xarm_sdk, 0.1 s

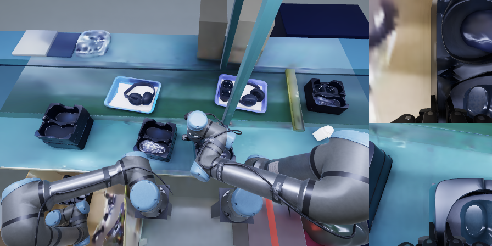R 300 7 127, 18 -1 -98, 14 -99 4, 11. L -98 728 -343, -1 3 -100, -7 100 3, 11. Camera -96 33 1068, 46 3 -89, 5 -100 -1
right.set_servo_cartesian([300.0, 6.6, 127.3, 177.9, -10.1, 8.2])
right.set_gripper_position(105)
left.set_servo_cartesian([-97.9, 728.2, -343.4, 178.0, -0.2, -176.1])
left.set_gripper_position(110)

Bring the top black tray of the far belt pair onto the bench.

right.set_servo_cartesian([291.9, 22.4, 120.0, 177.9, -10.1, 8.9])
right.set_gripper_position(2)
left.set_servo_cartesian([-98.1, 728.1, -343.6, 178.0, -0.2, -176.0])
left.set_gripper_position(1)
